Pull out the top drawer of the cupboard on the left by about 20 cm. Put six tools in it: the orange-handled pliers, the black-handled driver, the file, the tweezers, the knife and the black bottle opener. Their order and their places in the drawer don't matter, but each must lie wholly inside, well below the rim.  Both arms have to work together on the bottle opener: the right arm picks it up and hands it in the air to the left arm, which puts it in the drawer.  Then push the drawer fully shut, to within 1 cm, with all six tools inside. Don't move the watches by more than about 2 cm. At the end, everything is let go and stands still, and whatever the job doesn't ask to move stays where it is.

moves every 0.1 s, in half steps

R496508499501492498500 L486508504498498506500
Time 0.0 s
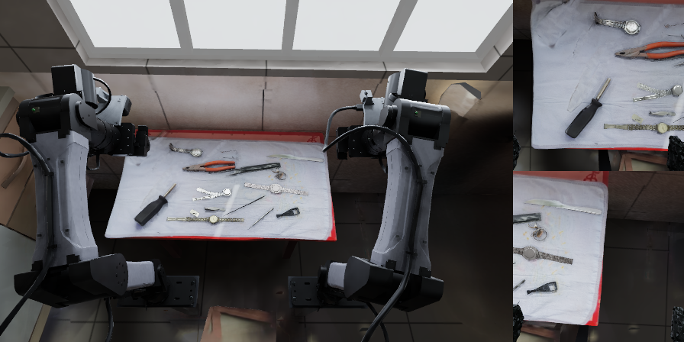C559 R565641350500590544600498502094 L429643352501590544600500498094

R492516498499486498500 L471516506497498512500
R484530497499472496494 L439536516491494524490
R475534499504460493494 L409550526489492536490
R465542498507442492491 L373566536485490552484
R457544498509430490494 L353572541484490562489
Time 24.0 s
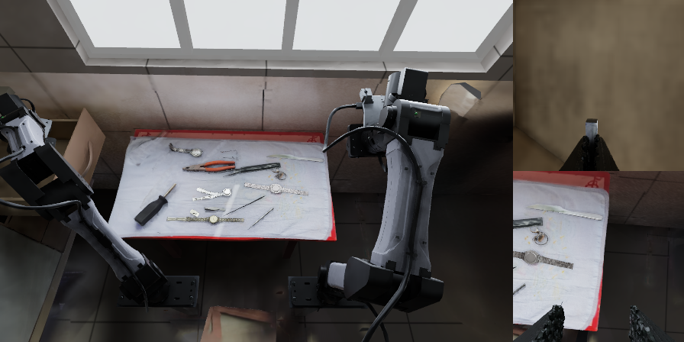C559 R564640350500589546600498503043 L332691374444582512583555513006

R498506491493500502500 L391596504502488521495
R499504498 L399582502501488519495
L412546502503488520495
R499504504 L420518502505490520495
R501504504 L431488501506490523495
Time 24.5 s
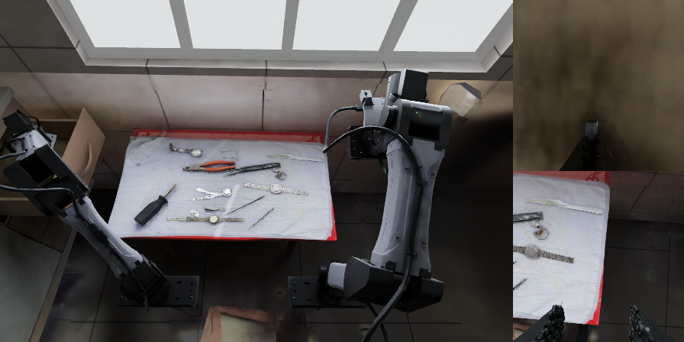C559 R564640349500590544600499503043 L324709375444582510582555513006

R501504504 L441488495505490520495
R501504504 L446486491503490518495
R501504504 L448486491503490518495
R501504504 L449488489503490518495
R501504504 L449488489501490517495
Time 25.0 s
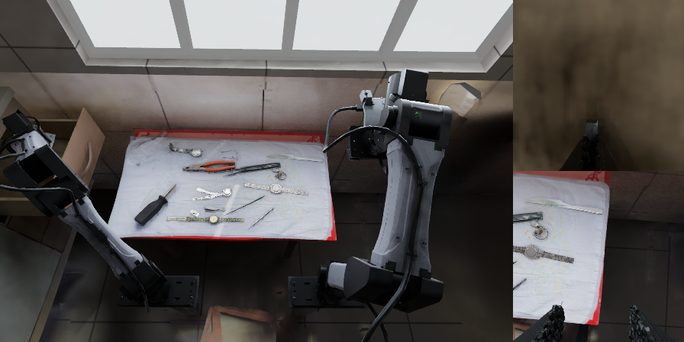C559 R564640349500590544600499503043 L322708376442581511581557514006

R501504504 L455488489502490515495
R501502504 L468488489499492510495
L483490493500496508495
L494492500
L501496502
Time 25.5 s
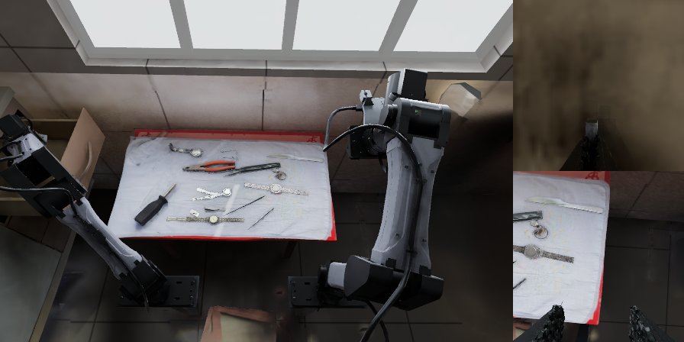C559 R564641349500590543600499503043 L316707374436577509577562518006

L506500502
L506502500
L506502500
L507502498
L507502498
L505502497
L505500497
hold
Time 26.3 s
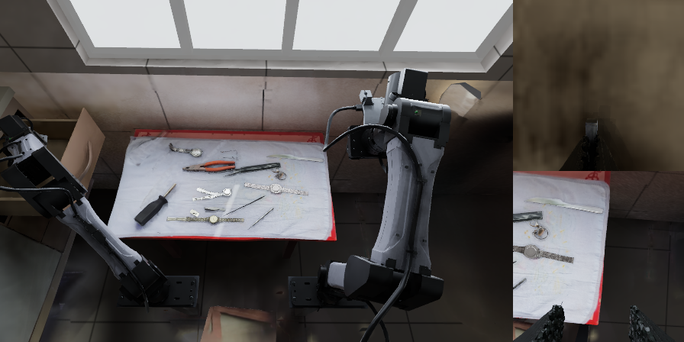C559 R564641350500590543600499503043 L316708374436577509577562518006

hold
L500494500
L500492500
L499492502
L499492502
L499492502
L499492502
L499494502
L499494502
L499494502
L499494502
L499494502
L499494502
L499494502
L499494502500500500514
L499494502500500500513
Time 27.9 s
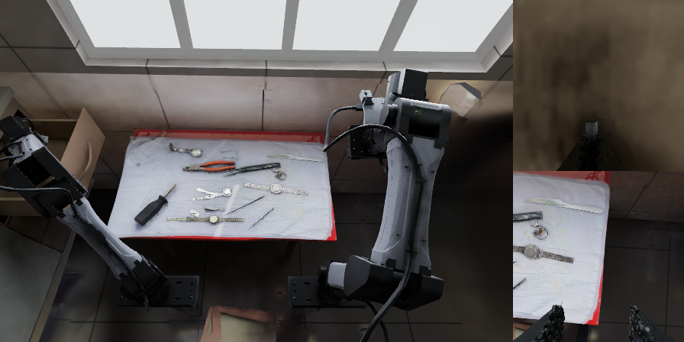C559 R564641350500590544600499503043 L316708374436577508577562518012

L499494502500500500510
hold
hold
hold
L508484500
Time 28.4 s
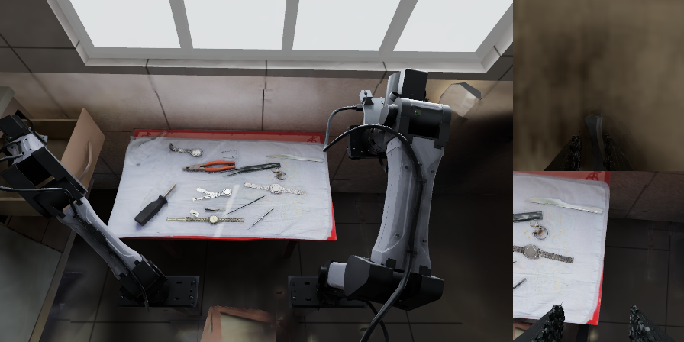C559 R564641350500590544600499503043 L316707374437577508577562517017

L515468498
L531432494502502501500
L546394492505502504500
L565364490505504504500
L579356487503504503500
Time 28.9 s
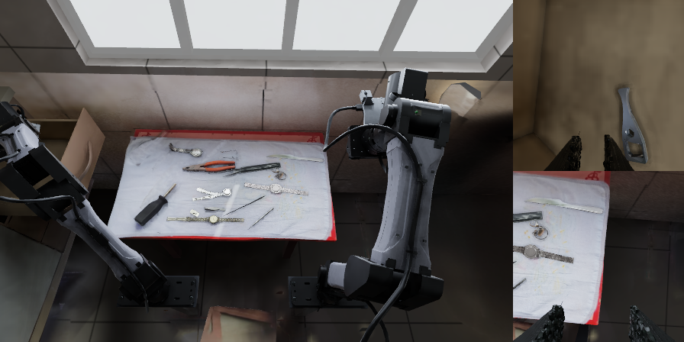C559 R564641350500590544600499503043 L321687373434574512575564518017

L592370483501504498500
L601390475497502495500
L625426470496504486500
L644452465495506480500
L665490462495510474500
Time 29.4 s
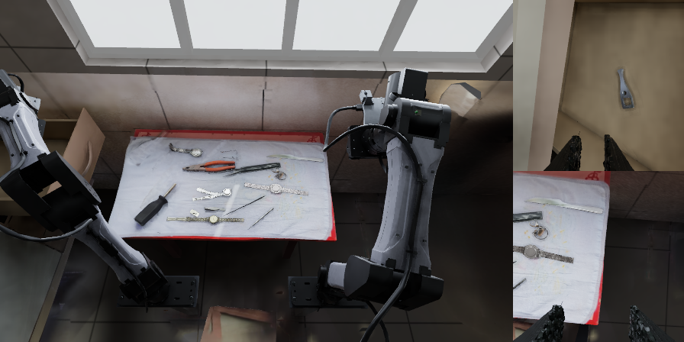C559 R564641350500590544600499503043 L343660371435574520576563516017

L676518466497512468500
L679542471495516465500
L678550475495520465500
L676558476493526467500
L674560475492530469500
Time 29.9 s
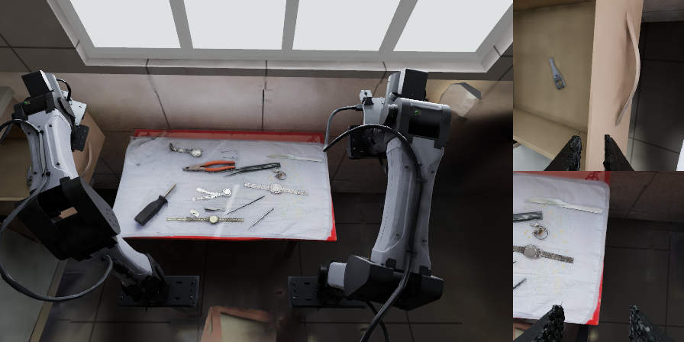C559 R564641350500590544600499503043 L378661366452583528587550501017

L674566475489534472500
L672570475489536474500
L670572472487538473500
L670572472486538475500
L669570472486538475500
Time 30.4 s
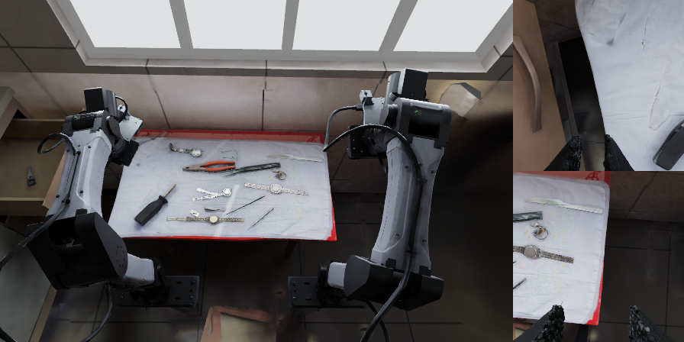C559 R564641350500590544600499503043 L413669363472589536588539473017

L669572470484538477500
L666572467484538477500
L664570464484538477500
L662570464483536479505
L663566468485536479505
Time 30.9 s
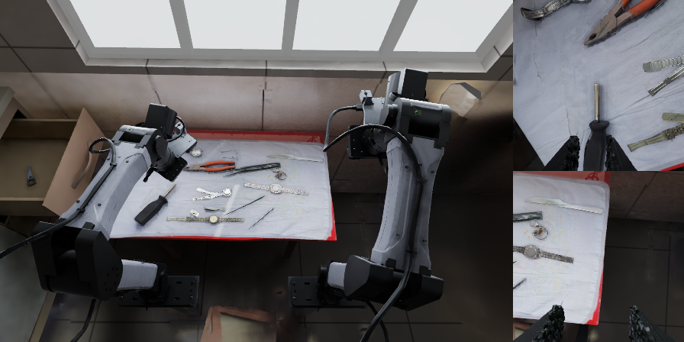C559 R564641350500590544600499503043 L448678358494594534578526444021

L664566474488536478500
L664570479488534478500
L666578479483534479500
L666582479483536480500
L662586478485536481500
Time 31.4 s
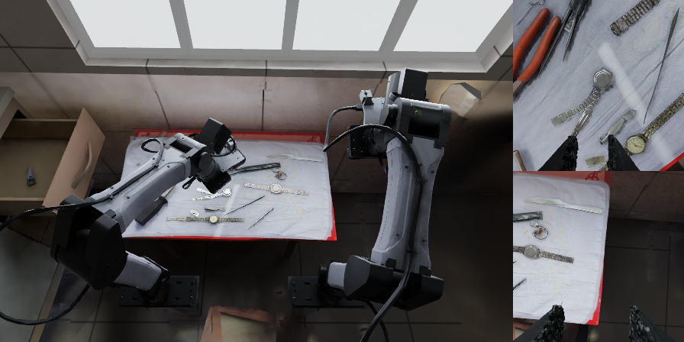C559 R564641350500590544600499503043 L481687353514595527560514421022

L659586484487534480500
L628592491490526483500
L601598498492518485500
L562586501495508488500
L534580499496504493500
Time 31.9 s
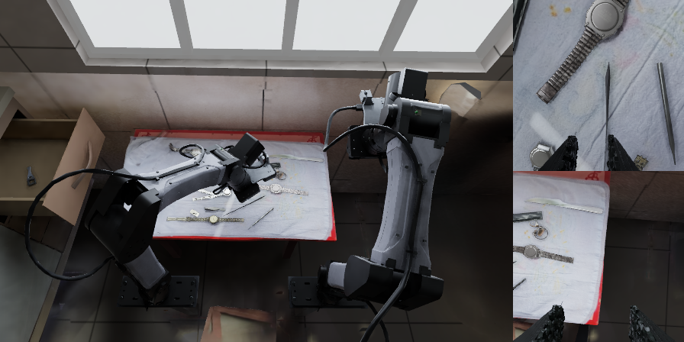C559 R564641350500590544600499503043 L502700352525594521548507412022

L515564492495500496500
L509550490492500498500
L505542489492500500500
L502544486492500500500
L501544484489500501500
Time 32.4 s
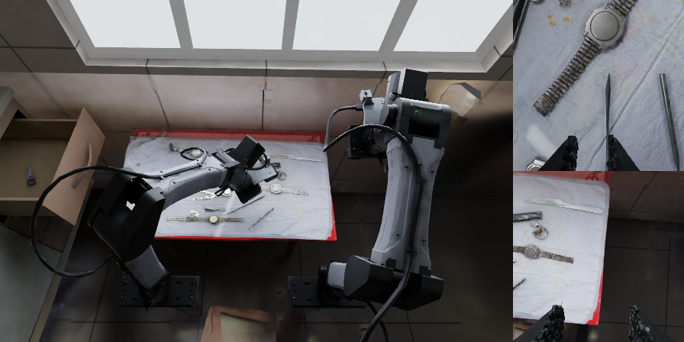C559 R564641350500590544600499503043 L503702353527593523548507412022

L501544484489500501500
L498538485491500504500
L499524489
L502508494
hold
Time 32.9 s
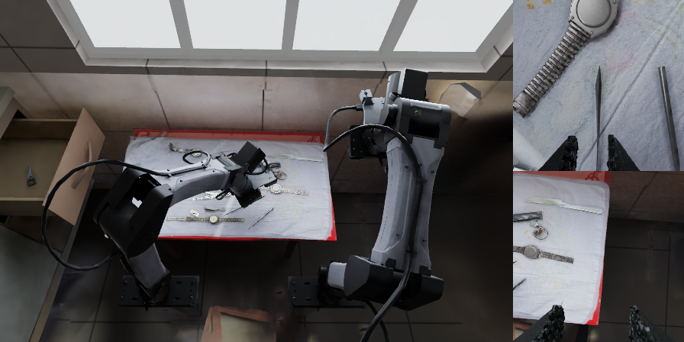C559 R564641350500590544600499503043 L503707351526595519548504412022

hold
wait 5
L502510501498500501500
L504520501495498503500
L502530499492498506500
L502532499492498506500
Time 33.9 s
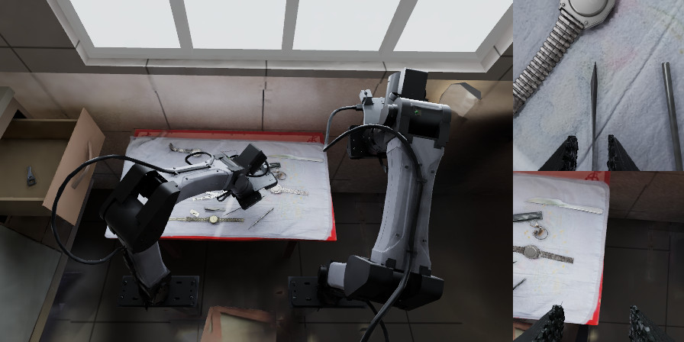C559 R564641350500590544600499503043 L503712349523596515548502412022

L500524500494500505500
L499520502495500503500
L499514502497500503500
L499512502
L499508502498500501500
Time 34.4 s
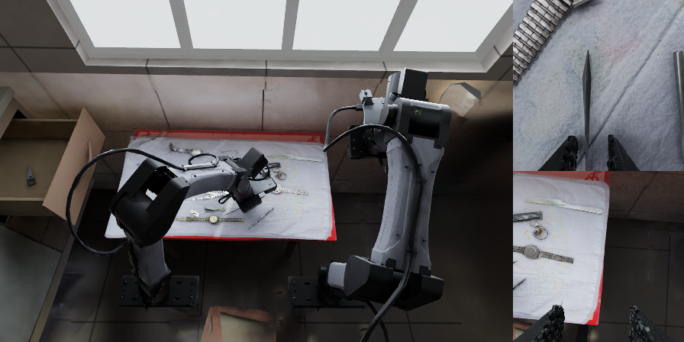C559 R564641350500590544600499503043 L502716348520597511548500412022

L499506504
L498508501498500501500
L498508501
L499508502
L499508502
L499506502
L499506502
L499508502
L499506502
L499506502
L499506502
L499508502498500501478
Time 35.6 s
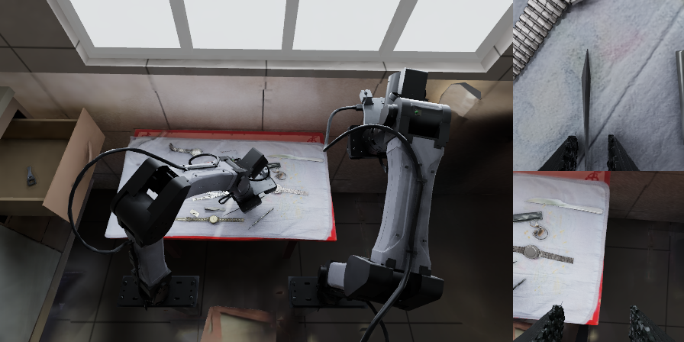C559 R564641350500590544600499503043 L502717348520597511548500412014

L499508502498500501478
L498506499497500503494
L498506499
L498506499
L496506499
L496472499
L498436499
L498394501
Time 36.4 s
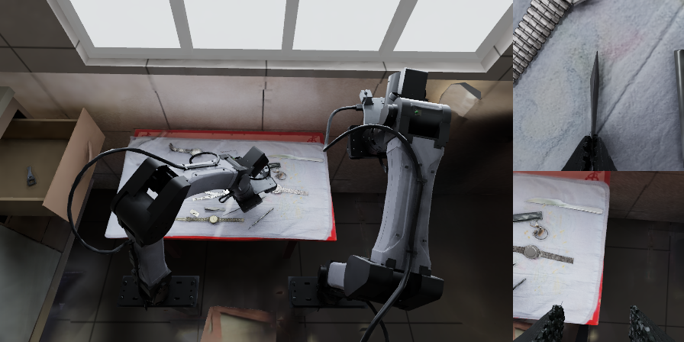C559 R564641350500590544600499503043 L502715348518598510548500412004

L499358504
L473332500504492501497
L445318497505486504497
L393342496505474510497
L348374500508462517497
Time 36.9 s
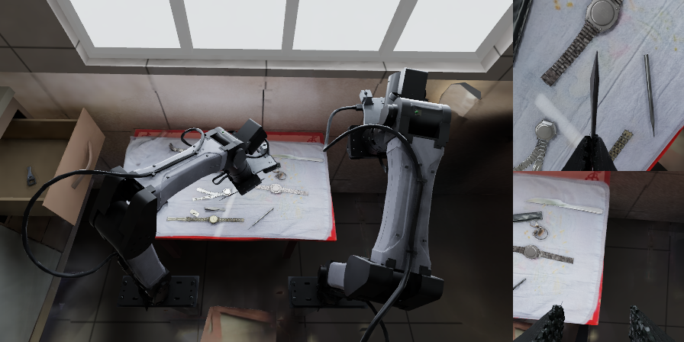C559 R564641350500590544600499503043 L497689351519597514553501415004

L313412500508452523497
L303432503511450528497
L302446499512450531497
L301454497511452532497
L304454495511452532497
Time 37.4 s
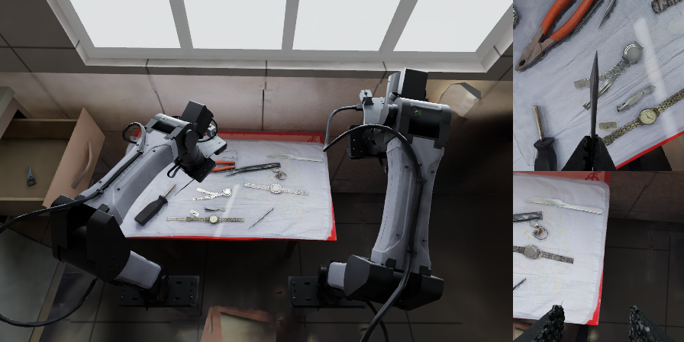C559 R564641350500590544600499503043 L462678355502597522578512439004

L306450496514454531497
L307450496513456533497
L310448495513458533497
L312446495513460533497
L313438498515460534497
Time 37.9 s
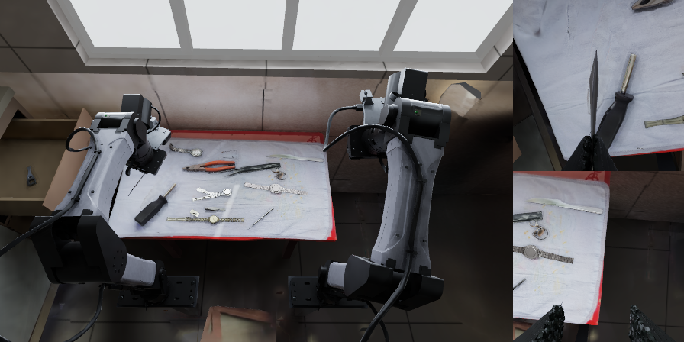C559 R564641350500590544600499503043 L426674356481595523592525470004

L315430505517460534497
L317426514519460537497
L315432521517458536497
L312436523517458536497
L310438524514460537497
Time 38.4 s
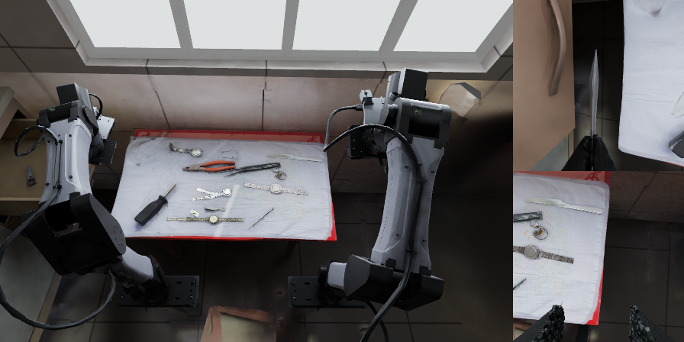C559 R564641350500590544600499503043 L392668358462591520592538500004

L310438524513464541497
L309444528508470544497
L309450528506474545497
L306460529501476546497
L306464529499480548497
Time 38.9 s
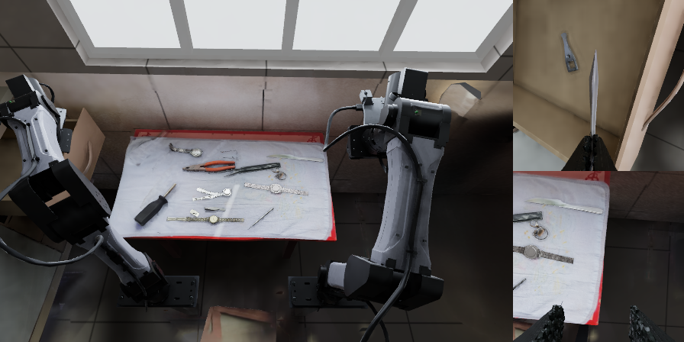C559 R564641350500590544600499503043 L358668365445583512583552517004

L316492524495482544497
L326516518495484540497
L350552507496488534497
L367572505498490529497
L383584501499492525497
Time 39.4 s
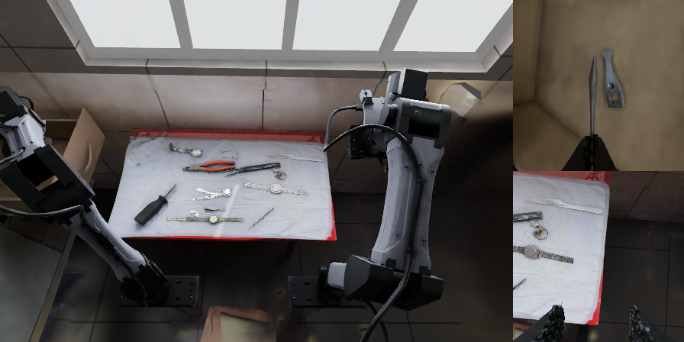C559 R564641350500590544600499503043 L331685368436577505576562520004

L391596502498492520497
L405592497499494518497
L414578496499494518497
L428538498501494519497
L440512499503496520497
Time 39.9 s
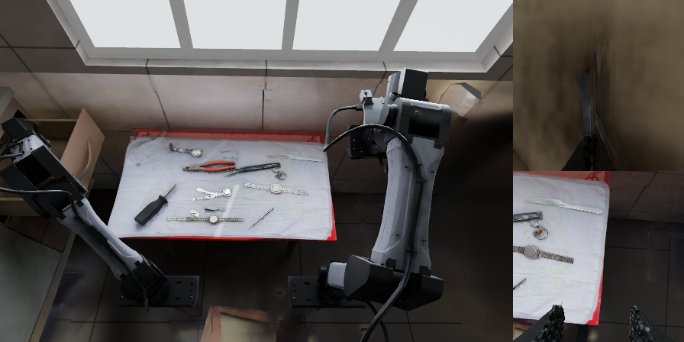C559 R564641350500590544600499503043 L319707368435576502575564520004

L452486501503496518497
L463488498501496513497
L471488494499496510497
L473488492499496510497
L474488490499496510497
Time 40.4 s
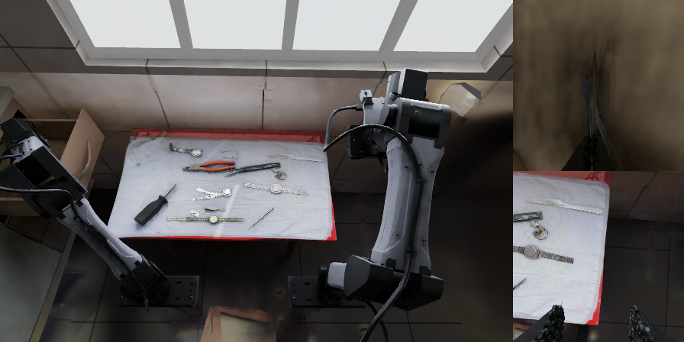C559 R564641350500590544600499503043 L317707369433574503573565521004

L474488490500496508497
L478488491498496508497
L482488491498496506497
L489488495498496506497
L495488496
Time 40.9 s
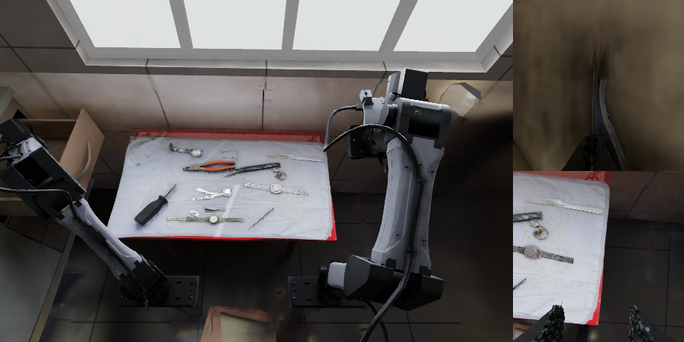C559 R564641350500590544600499503043 L314707368431572501571567522004

L496490499
L498490501
L499490504
L499492504
L499494504
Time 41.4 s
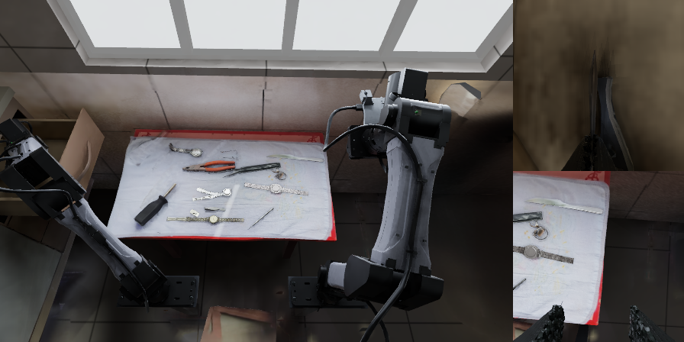C559 R564641350500590544600499503043 L314706368430572501570568522004

L501496502
L501496502
L501496502
L501496502
L501496502
L501496502
L501496502
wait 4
L500496500500502500514
L500496500500502500511
L499496502500500500507
hold
